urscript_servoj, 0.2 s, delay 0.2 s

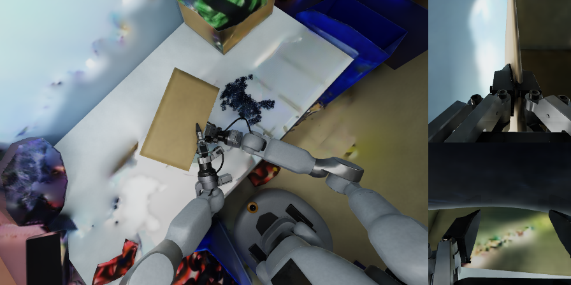R joints -47 66 3 79 25 0 -10, 662 -86 123, 86 49 -16, 49 -87 0, 71. L joints -33 -87 119 -93 -42 42 -77, 599 -110 296, 80 -56 20, 33 14 -93, 4. Camera 385 -83 932, 19 -4 -98, -70 -70 -11
servoj([-0.8164, 1.1482, 0.0463, 1.3840, 0.4382, -0.0076, -0.1750]) # right
rq_move(71) # right
servoj([-0.5797, -1.5172, 2.0735, -1.6212, -0.7251, 0.7249, -1.3400]) # left
rq_move(244) # left

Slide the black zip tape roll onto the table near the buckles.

servoj([-0.9401, 1.1292, 0.0836, 1.3762, 0.4139, 0.1194, -0.2025]) # right
rq_move(73) # right
servoj([-0.5721, -1.5164, 2.0817, -1.6283, -0.7263, 0.7189, -1.3306]) # left
rq_move(255) # left
